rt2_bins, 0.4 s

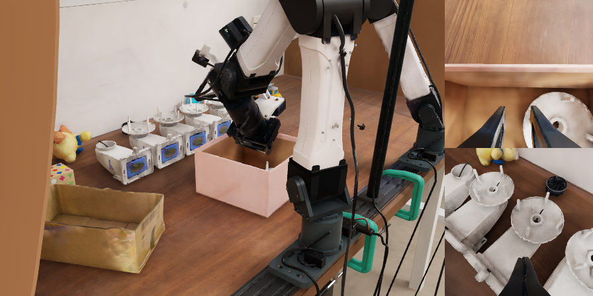R 511 -5 135, 61 52 -60, 65 -76 -1, 0. L 261 47 75, 11 -62 -78, -99 -12 -4, 23. Camera -289 807 480, 61 -69 -40, -75 -66 -1

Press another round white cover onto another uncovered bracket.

0 128 128 128 128 128 128 255 127 128 121 128 128 128 192
